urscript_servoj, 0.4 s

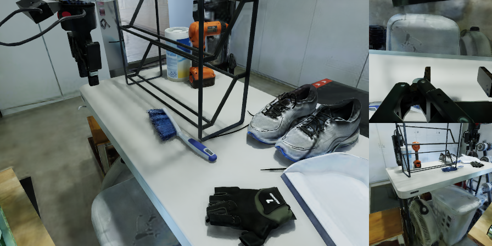R joints -1 -32 -2 -143 0 108 4, 366 -14 213, -5 2 -100, 11 99 1, 66. Camera 150 -590 437, 57 63 -53, 73 -68 -3
servoj([-0.0163, -0.5522, -0.0263, -2.4958, -0.0004, 1.8895, 0.0619])
rq_move(67)

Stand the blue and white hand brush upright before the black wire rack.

servoj([-0.1153, -0.3175, -0.1380, -2.3440, 0.0940, 1.8691, 0.1826])
rq_move(112)
